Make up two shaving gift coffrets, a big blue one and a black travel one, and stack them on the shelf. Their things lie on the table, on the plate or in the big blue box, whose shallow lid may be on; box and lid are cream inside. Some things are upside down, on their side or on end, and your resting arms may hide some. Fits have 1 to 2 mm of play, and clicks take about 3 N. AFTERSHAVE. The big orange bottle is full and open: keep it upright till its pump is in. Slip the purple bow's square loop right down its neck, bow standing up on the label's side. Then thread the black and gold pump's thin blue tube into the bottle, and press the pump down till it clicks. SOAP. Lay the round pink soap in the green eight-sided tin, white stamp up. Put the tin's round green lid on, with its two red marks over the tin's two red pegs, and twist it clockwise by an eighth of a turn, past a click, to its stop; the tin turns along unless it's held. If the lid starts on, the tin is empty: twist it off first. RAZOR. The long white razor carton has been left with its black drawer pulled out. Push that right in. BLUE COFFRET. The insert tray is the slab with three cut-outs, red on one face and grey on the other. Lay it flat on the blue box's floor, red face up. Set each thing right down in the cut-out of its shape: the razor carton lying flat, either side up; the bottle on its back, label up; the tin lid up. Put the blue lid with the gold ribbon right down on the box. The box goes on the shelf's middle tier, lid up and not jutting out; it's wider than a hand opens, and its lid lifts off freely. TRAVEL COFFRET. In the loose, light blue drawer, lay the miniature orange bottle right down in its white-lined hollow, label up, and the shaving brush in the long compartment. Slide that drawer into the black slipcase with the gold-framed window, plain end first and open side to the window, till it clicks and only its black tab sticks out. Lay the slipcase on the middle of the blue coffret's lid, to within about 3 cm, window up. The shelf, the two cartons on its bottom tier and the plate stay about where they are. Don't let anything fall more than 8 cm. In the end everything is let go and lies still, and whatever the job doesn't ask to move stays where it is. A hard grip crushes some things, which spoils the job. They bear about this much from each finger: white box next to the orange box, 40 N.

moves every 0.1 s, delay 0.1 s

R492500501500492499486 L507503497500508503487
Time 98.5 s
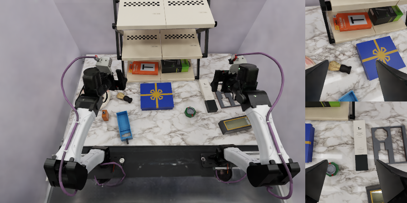C560 R585671377493553584600501508084 L459669384532531590595482473084

R484501503501484497486 L513507495500517507487
R470507507500471495490 L518516496498528512490
R460512512499461493500 L521523498497537517500
R453520517499455492500 L523529502496542519500
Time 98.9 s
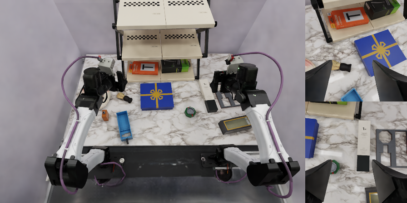C560 R581672377483555582598499522070 L461673383540535584591487462071

R450522519500452492500 L524527503498545519500
R446521519502451493500 L525529503499546518500
R445521520503450494500 L524533502499546517500
R445522521504450495500 L524539502498545516500
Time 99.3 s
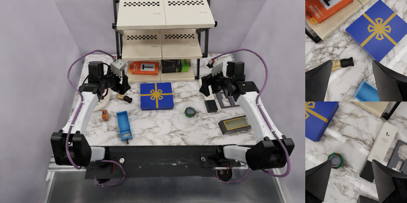C560 R569686382456565562580497560070 L466685387560552561572498431071

R446525522503450496500 L524544502498545515500
R449529519502453497500 L523545502498542514500
R453531514501456497500 L523545501497540512500
R457532510500460498500 L522541500497535509500
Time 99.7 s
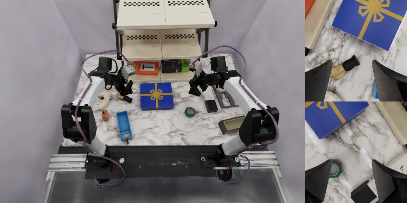C560 R554699389438570535547497588070 L471702391567566533542502409071

R460532508499462498500 L521537501497531507500
R465528508499467500500 L518527499497524504500
R469526507498471500500 L515519499498519502500
R476518504498477501500 L511509498498513500500
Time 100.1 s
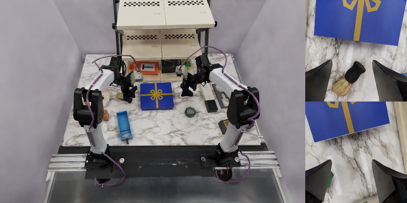C560 R544713394434574511515498599070 L476716393566574511517500401071

R479511503499482502500 L508503498499509499500
R483505500499486503500 L507499497499507499500
R485502498499489503500 L507497496499505498500
R488498498498492504500 L507496496498504498500
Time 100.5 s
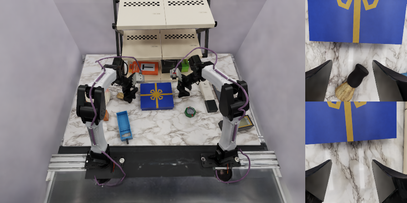C560 R540719396435576500500499600070 L476719393566575507509501400071

R489496498498495504500 L507496497498503498500
R491494497498496504500 L507496497498503498500
R492493496498497504500 L507497497498503498500
R492492496498497504500 L506497496498502498500
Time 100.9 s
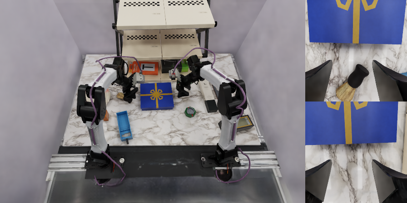C560 R539721397435576499496499600070 L477718394566575506508501400071

R491492496498497504500 L504498496498501498500
R491492496498497504500 L503498497
R492494497498498504500 L503498499
R495497497498498503500 L502498500
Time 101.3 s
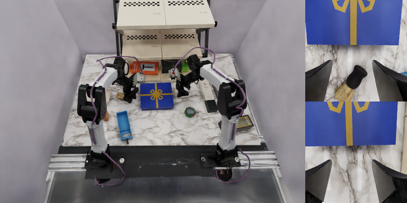C560 R537719397434575497495499600070 L478718393566575504507499400071

R498500497 L502498501
hold
hold
hold
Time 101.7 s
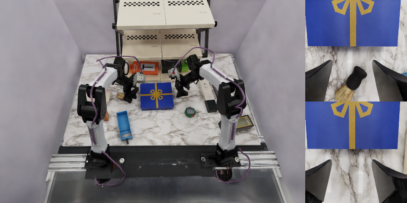C560 R536719395432573495493501600070 L478718393567574503506499400071

R501499501
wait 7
R500501503502501499500 L502502503502500499500
R499502506503501499500 L505503505503500499500
R498508505503501499500 L507509505503500499500
R497514504503501499500 L508516502
R498520500501501499500 L506522498499500499500
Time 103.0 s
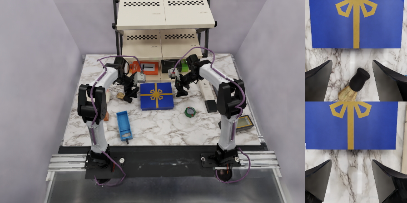C560 R536719397432573496493499600070 L480717394568573506506502400071

R498526495499501498500 L503527493496500500500
R498523494498501497500 L502523493496499500500
R498519495498502498500 L502517494497499500500
R499516496498502497500 L502511494
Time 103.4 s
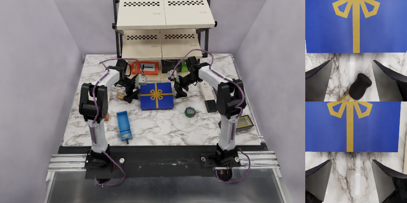C560 R535722396431573497492497600070 L481723394568574504505501400071

R501516495497502497500 L502509495
R501514496497502497500 L500509494
R501514496497502497500 L499508493
R502514496497502497500 L499507494
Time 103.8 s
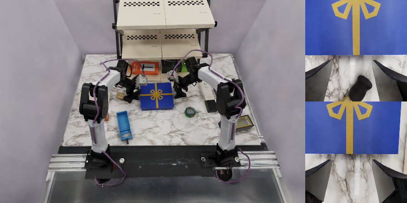C560 R534723396431572497492497600070 L481724394568573505505502400071

R502514495497502497500 L499507493497499500500
R502514495497502497500 L499507494
R502513495497502497500 L499506494
R502509498498501498500 L500503497
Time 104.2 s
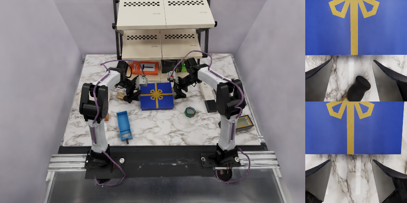C560 R534725396432573497493498600070 L481725393568574504506500400071

R501503500
hold
R501498501
R500498501
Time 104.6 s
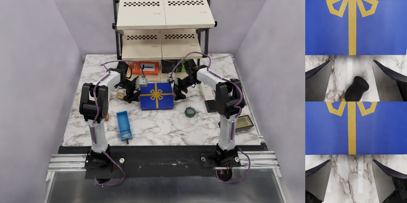C560 R535727395433574496494500600070 L481726393568573503506499400071

R500498500
R500498501
R500498500
R500498500
R500498500
R500498500
hold
R500498500
R500498501
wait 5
R499498500
R498498500 L501500501
R496498500 L503500501
R495498501 L505499501
R493498501 L507499501
R491498501 L507499502
R490498501 L507500503
R489499502 L507500504
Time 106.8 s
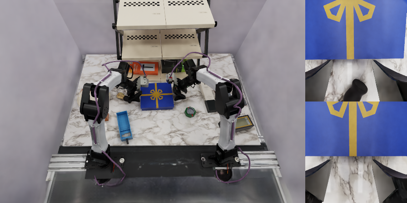C560 R534727394433574495493500600070 L483725392568573502505498400071

R490499503 L506500505
R492499504 L505501504
R492499504 L505501505
R492499503 L504501505
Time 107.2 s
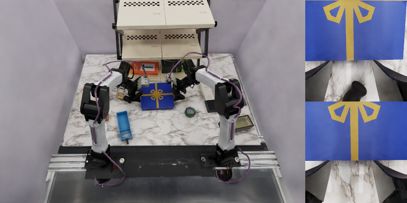C560 R533727394433574495494501600070 L484725392568573502506498400071

R492499503 L504501505
R492499503 L504500505
R492499503 L504501505
R492499503 L504500505
R492498503 L504500505
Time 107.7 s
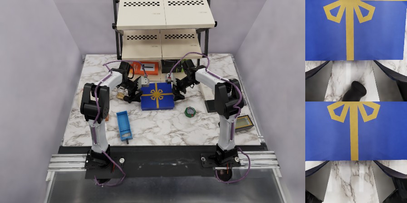C560 R533727394434575495495501600070 L484726392568573502506497400071

R492498503 L504499504
R492498503 L504498504
R493498503 L504498504
R493498503 L504498503
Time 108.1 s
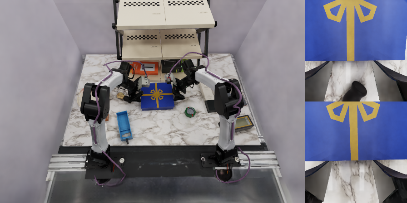C560 R533727394435576496495501600070 L484726392567574503507497400071

R492498503501499502500 L504498503
R493496502 L504496502
R494495500500498503500 L504495500500501499500
R495491499499499503500 L505491499
R496487498499499503500 L505486498
R497482498499499503500 L506481498
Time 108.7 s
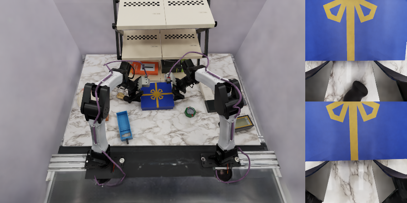C560 R533726395435576497495500600070 L484726393566575503507498400071

R497479496498499503500 L506476497499501498500
R492474494498498505500 L510470496499502495500
R487469492498497507500 L514465494499503493500
R480464492499495510500 L521460493501505490500
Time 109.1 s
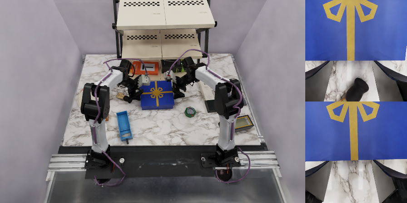C560 R533723396435576497495500600070 L484723393565576503507498400071

R473458492501494513500 L528454493502506487500
R472457483502494513500 L529453485504506487500
R472458474504494514500 L531451477505506486500
R474459458503494514500 L531452461505506486500
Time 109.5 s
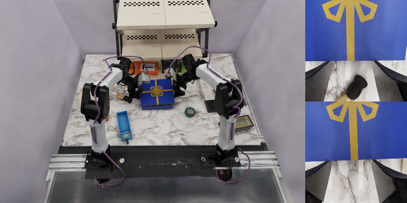C560 R533718396435576497495500600070 L484720393565576503507498400071

R476461443502495513500 L530454446504505487500
R476465438501495513500 L528459440503504487500
R476470439501496513500 L528463442503504487500
R477474443502497513500 L528468445504503487500
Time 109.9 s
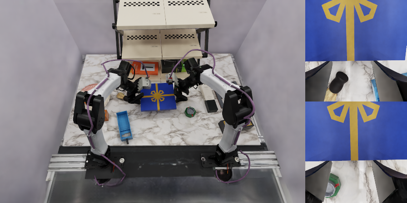C560 R533712381435576497494499600070 L485713379565576503506498400071

R479477445502497513500 L527471447504503486500
R479479447502497514500 L527474449504502486500
R479480450503498514500 L527474452505502485500
R479484455504498515500 L528477458506502485500
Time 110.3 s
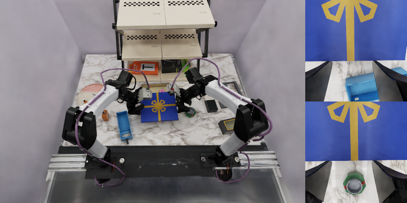C560 R535711363436577496494500600070 L486711361564577502506498400071

R478486459505498515500 L529480463508502484500
R476493467507497517500 L532486471510503483500
R474499472509496518500 L534492477512504481500
R476512485508496517500 L533503489511505482500
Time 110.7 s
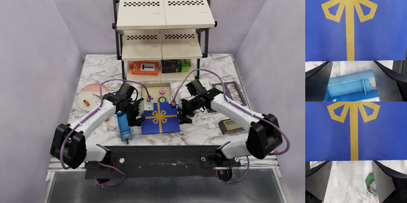C560 R536713347436577496494500600070 L487714345563577502506498400071

R477520497507496516500 L531512500511506482500
R480519508506497514500 L525512511509504485500
R483517512505498511500 L520511515508503488500
R486513512504499509500 L517506514507502490500
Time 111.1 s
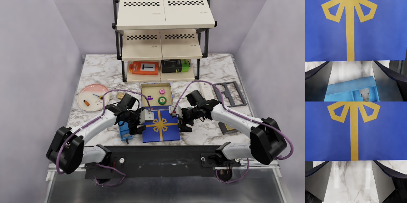C560 R537723342436577495494501600070 L488724339564577501506497400071

R489510511504499508500 L513503513507501491500
R492509511505500507500 L511502512507500491500
R495510510504501506500 L509502512506500493500
R495510509504501506500 L509503511506500493500
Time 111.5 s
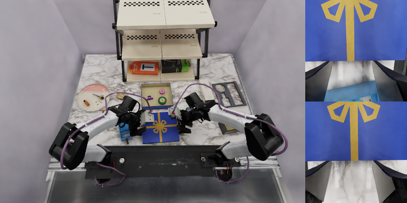C560 R537729342437577495494502600070 L488730339563577501506497400071

R496509509504501506500 L508502511505500493500
R495508509503501506500 L508502510505500493500
R496508509503501505500 L508501510505500493500
R496507508503500505500 L507500509505500493500
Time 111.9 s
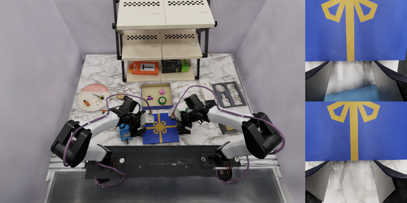C560 R537732342436577495494502600070 L488733339563577501506496400071

R496506507503500505500 L507500509505500493500
R495504507503500506500 L506500507504500494500
R495503506503500506500 L505502506503500495500
R495503505502500506500 L505502505502500495500
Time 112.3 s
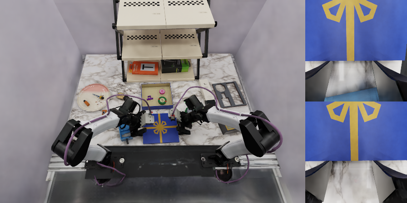C560 R537734342437578495495502600070 L488734340564577502506498400070

R495503505502500506500 L505502505502500495500
R495503504502500506500 L505502505502500495500
R495503504502500506500 L505502505502500495500
R495503504502500506500 L505502505502500495500
R495503504502500506500 L505502505502500495500
R495503504502500506500 L505502505502500495500
R495503504502500506500 L505502505502500495500
R495503504502500506500 L505502505502500495500
R495503504502500506500 L505502505502500495500
R496502503501499505500 L505500503501500494500
R496500501500498505500 L506499502501500494500
R498498502501498505500 L504498501501500494500
R499495503501498505500 L502497501501500493500
R501495503501498505500 L499497500501501494500
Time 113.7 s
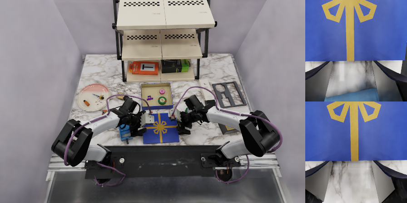C560 R537734343437578496494501600069 L489734340564577503506498400070

R504495502501498505500 L495497499501501494500
R508496499499498505500 L491497495499501495500
R512496495498498504500 L487498492498501497500
R517491493497498501500 L482492489497501499500
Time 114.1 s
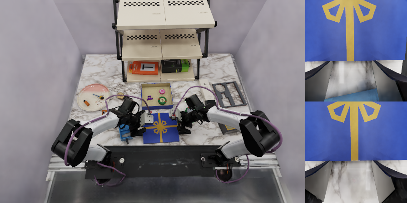C560 R537733343435576495493501600069 L489733340567574502506498400070

R522487489496498499500 L478489486496501501500
R521479492497499499500 L478481489497501501500
R518472498500500500500 L482473494499501500500
R514472501 L487471500502500499500
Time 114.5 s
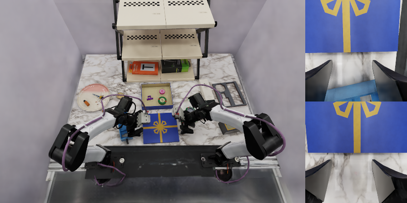C560 R540729342434575494493502600069 L485730339568574501506496400070

R513476501502500500500 L489472502
R512485499 L490482499501500500500
R512492497 L490489499
R511496497 L490494497
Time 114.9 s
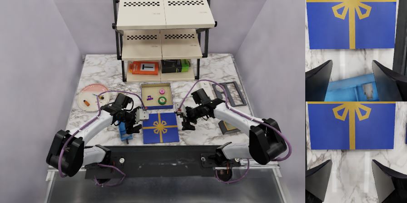C560 R541722344433574496493499600069 L485723341569572503506499400070

R510498497 L491495497
R510498498 L492495498
R510498498 L492495498
R510498498 L493495499
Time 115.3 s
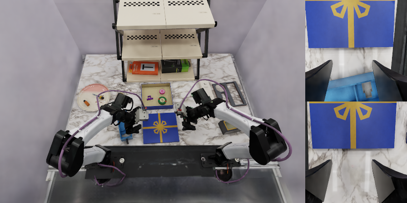C560 R541722344433574495493500600069 L484723340568573502506498400070

R508498498 L493495499
R504498498 L494496499
R501499499 L496497499
L498499499
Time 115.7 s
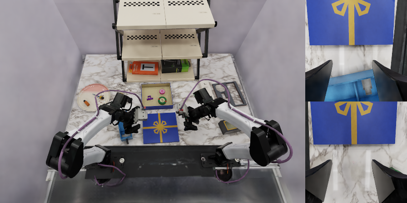C560 R543722344434575495493500600069 L483722340568573503506498400070

hold
hold
hold
hold
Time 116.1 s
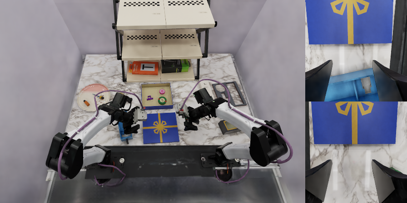C560 R544721343434575495493500600069 L482721340568573502505498400070

L494501496494492504480
L488503491487485509480
L484499493482475513485
L482495497480467517500
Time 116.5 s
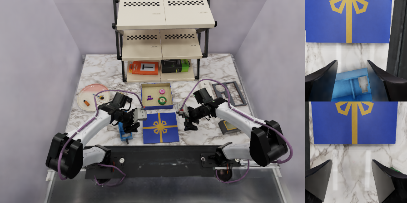C560 R544721344434575495493500600069 L481721339567574502511493401051

L484493507480462519500
L487493514480459520500
L492498524480455521500
L494502531480452521500
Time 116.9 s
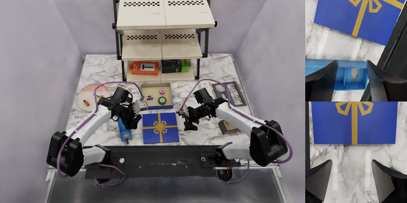C560 R543721344434575495493500600069 L479716342556583508542480411050

L498504541482449521500
L501505548484447522500
L506507553488450520500
L509509554490453519500
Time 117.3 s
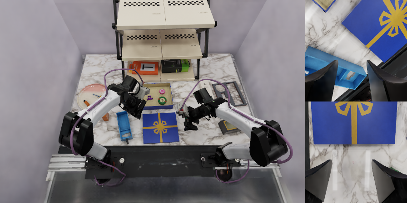C560 R543721344433575495493500600069 L481715356537592512578476442050

L509511549494459517500
L509511546496463516500
L508512538498468514500
L507511534499472513500
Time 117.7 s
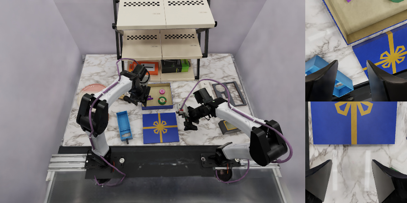C560 R543721344433575495493500600069 L487716373521596516595483474050

L505512528500475512500
L504512526500477512500
L503512522500478512500
L502513521501479511500
